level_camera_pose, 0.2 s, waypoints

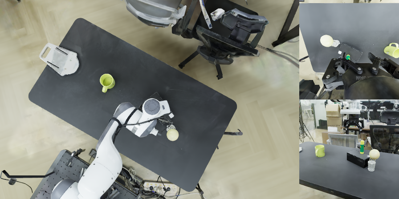R 11 1306 69, -1 100 -5, -87 2 48, 84. Camera 1574, 0 99 12, 100 0 0
R503827267499600495413502548084

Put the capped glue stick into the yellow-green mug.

R512828275499600497412500548084
